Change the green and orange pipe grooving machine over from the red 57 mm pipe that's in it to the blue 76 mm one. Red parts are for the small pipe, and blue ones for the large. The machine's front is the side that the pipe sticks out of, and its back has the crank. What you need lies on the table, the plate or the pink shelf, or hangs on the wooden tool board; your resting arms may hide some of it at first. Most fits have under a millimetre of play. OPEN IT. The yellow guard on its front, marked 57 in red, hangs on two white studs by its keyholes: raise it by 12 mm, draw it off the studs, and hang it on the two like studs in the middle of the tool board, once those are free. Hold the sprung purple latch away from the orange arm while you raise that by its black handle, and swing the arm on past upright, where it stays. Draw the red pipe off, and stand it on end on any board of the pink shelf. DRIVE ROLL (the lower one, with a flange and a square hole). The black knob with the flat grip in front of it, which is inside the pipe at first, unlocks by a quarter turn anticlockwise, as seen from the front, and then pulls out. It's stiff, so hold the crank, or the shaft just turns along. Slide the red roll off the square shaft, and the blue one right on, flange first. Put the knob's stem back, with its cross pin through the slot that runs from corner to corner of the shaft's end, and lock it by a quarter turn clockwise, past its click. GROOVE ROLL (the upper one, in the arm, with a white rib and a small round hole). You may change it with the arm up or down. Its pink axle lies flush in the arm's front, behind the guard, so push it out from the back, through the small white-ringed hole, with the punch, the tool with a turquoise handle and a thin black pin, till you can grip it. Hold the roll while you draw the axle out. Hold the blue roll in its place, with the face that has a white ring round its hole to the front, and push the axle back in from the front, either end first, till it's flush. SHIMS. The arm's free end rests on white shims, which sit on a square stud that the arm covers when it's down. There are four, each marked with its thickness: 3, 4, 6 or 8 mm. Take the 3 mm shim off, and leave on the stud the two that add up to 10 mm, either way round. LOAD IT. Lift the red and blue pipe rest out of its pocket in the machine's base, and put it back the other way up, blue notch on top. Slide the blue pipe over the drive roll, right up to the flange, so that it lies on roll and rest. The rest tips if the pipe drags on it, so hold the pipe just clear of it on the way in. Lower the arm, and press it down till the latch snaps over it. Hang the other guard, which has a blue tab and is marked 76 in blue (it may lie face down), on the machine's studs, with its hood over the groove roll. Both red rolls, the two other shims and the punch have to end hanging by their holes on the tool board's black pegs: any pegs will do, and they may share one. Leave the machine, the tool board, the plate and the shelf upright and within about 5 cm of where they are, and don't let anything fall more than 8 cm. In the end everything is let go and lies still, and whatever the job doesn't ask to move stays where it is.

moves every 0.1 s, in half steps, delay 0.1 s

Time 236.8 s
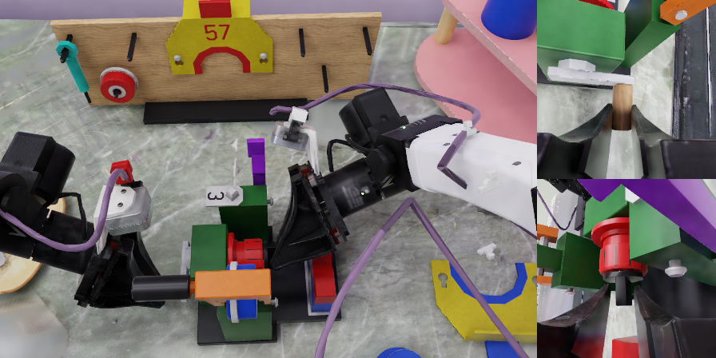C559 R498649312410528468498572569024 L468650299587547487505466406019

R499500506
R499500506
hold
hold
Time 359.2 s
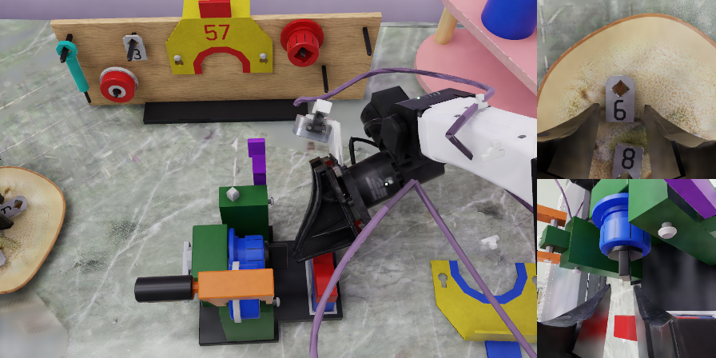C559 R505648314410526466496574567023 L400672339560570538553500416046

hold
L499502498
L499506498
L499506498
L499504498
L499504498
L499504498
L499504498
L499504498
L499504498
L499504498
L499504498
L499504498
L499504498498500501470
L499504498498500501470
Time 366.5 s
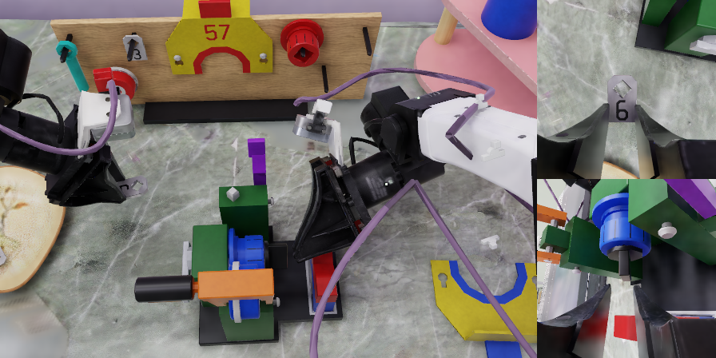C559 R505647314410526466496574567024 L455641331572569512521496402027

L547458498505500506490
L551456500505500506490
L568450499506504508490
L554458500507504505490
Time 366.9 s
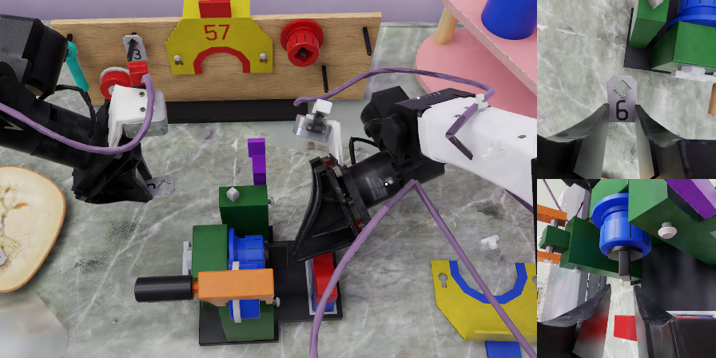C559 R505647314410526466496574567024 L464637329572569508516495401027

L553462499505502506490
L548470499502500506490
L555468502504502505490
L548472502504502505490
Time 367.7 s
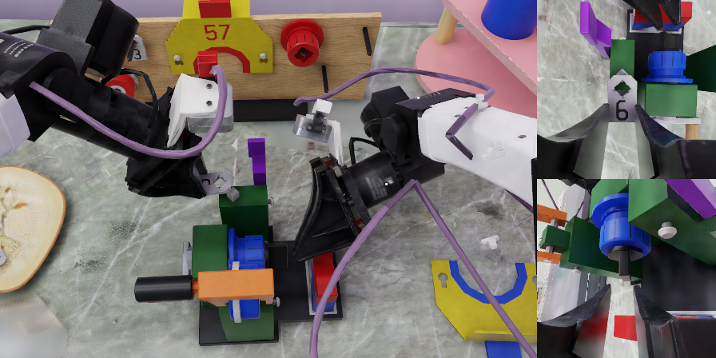C559 R505647314410526466496574567024 L481630326574567502506496400027

L522484521513496500490
L513490523513496503490
L506498521511496504490
L504504517508496504490
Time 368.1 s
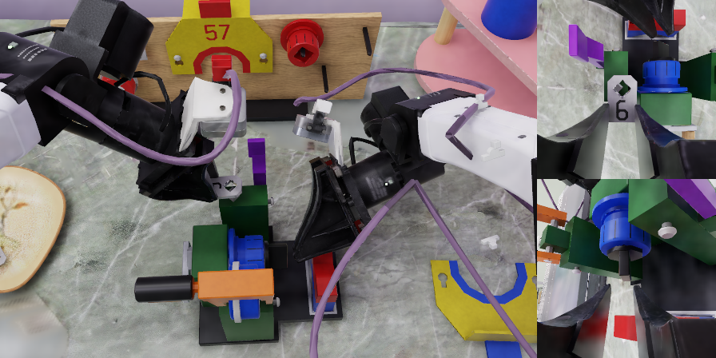C559 R505647314410526466496574567024 L484630325574567500503496400027

L503508516508496504490
L501512514508496504490
L503512513508496504490
L502512512507496505490
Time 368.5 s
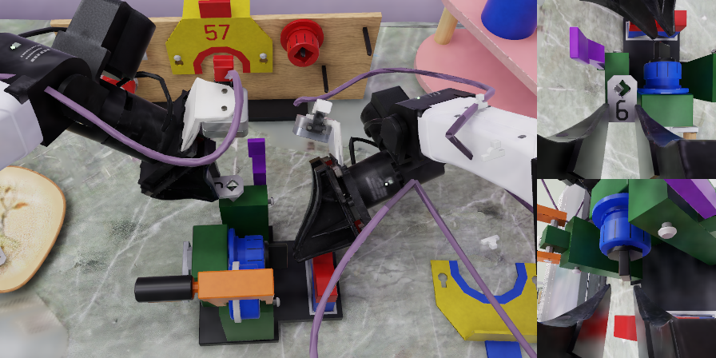C559 R505647314410526466496574567024 L485630325574567500503497400027

L500510510507496505490
L499508511507496505490
L499508511507494505490
L499508511507494505490
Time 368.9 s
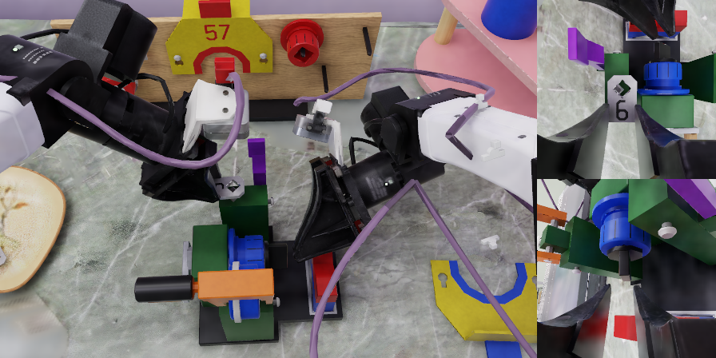C559 R505647314410526466496574567024 L485630325574567500503497400027

L498508510505496506490
L498502507505496503490
L499498506
L500496503
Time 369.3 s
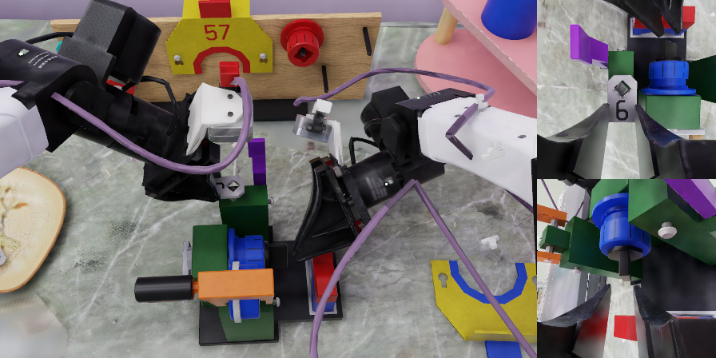C559 R505647314410526466496574567024 L485632326573568502504499400027

L500494500
L499494498
L500494497
L500494497
L500494497
L500494497
L500494497
L500494497
L500494497
L500496497
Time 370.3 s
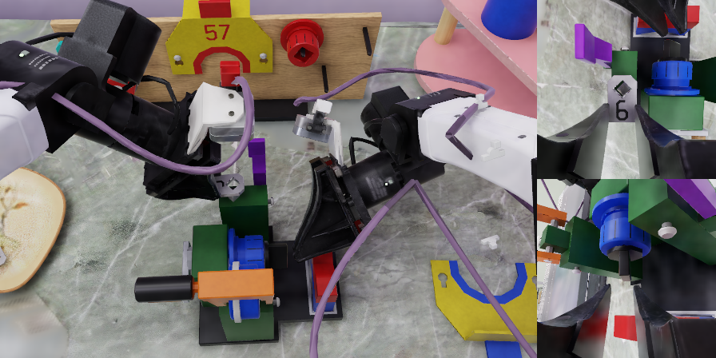C559 R505647314410526466496574567024 L485632327572569504505500400027

hold
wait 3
L499506498498500504490
L499510498496500508490
L499514498497500513490
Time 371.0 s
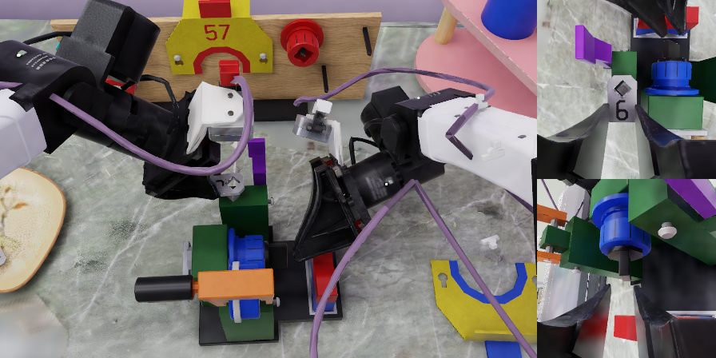C559 R505647314410526466496574567024 L485631326573569504505501400027

L497516500497500515490
L497514505499498514490
L495510509499498511490
L496508514499498508490
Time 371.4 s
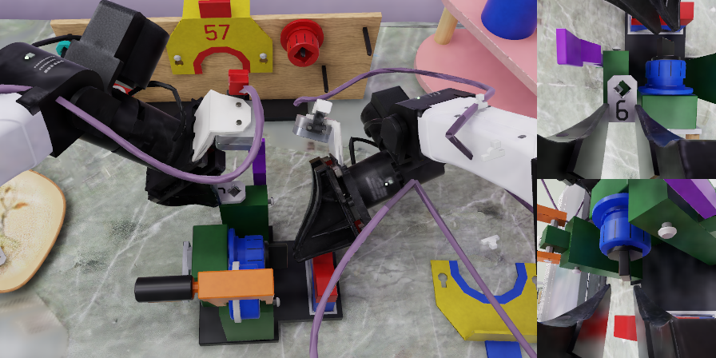C559 R505647314410526466496574567024 L485632324570571503504500400027

L496508514498498507490
L497508515499498506490
L497510513
L496508508
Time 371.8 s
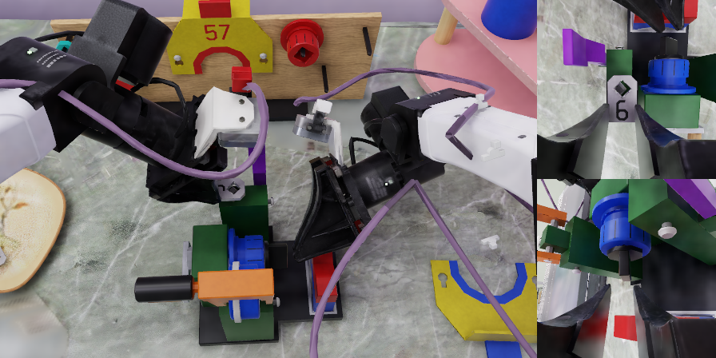C559 R505647314410526466496574567024 L485633325569573503505500400027

L498504504
hold
hold
hold
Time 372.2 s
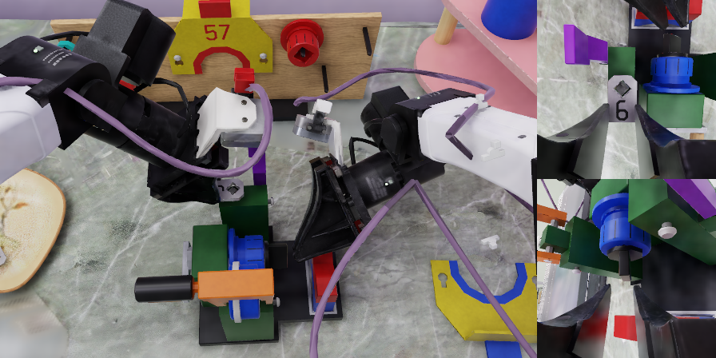C559 R505647314410526466496574567024 L485634326567574503505499400027

L498502501
L501506502
L501510502
L501514502501500502490
L500518503
L501522502
L501526502
L503530500
L502530499
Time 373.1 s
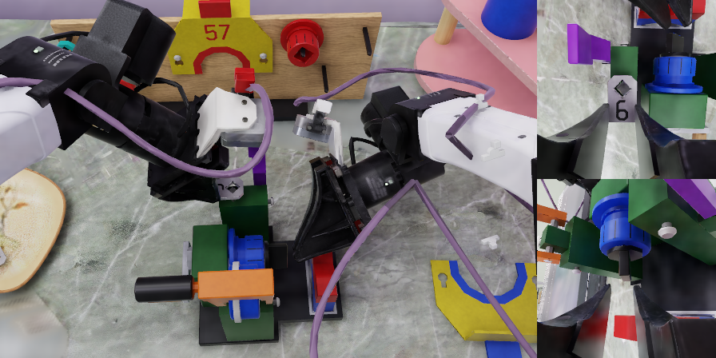C559 R505647314410526466496574567024 L484634327567574504506500400027

L502526499
L502522499
L502520499
L502520499
L502520499
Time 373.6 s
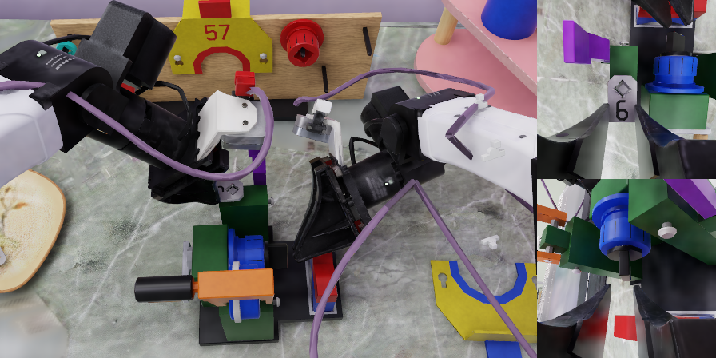C559 R505647314410526466496574567024 L484635326567574504506500400027

L502518499
L503510500
hold
hold
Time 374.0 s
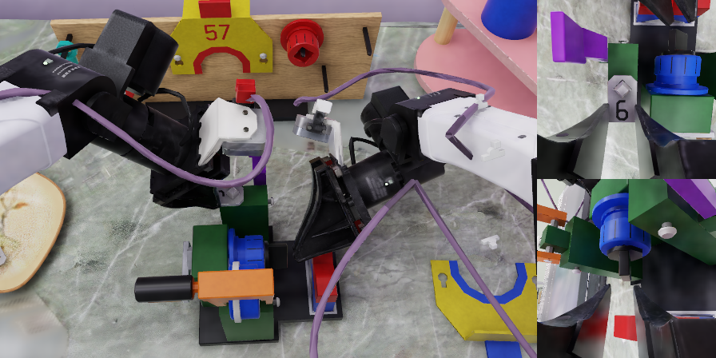C559 R505647314410526466496574567024 L484638326567574504506500400027

hold
L502500499500502500530
L502498499500502500530
L502500499500502500525
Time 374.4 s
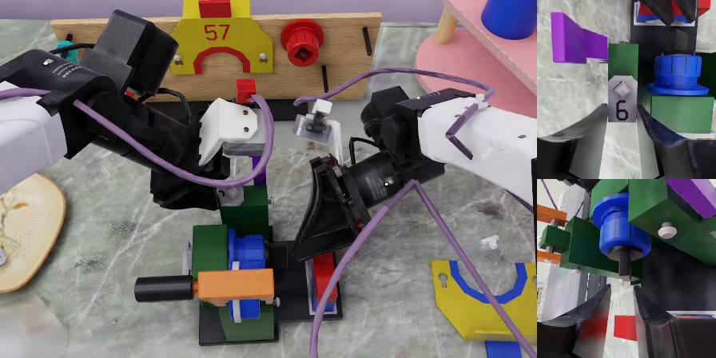C559 R505647314410526466496574567024 L484638326567574504506500400031

hold
hold
hold
hold
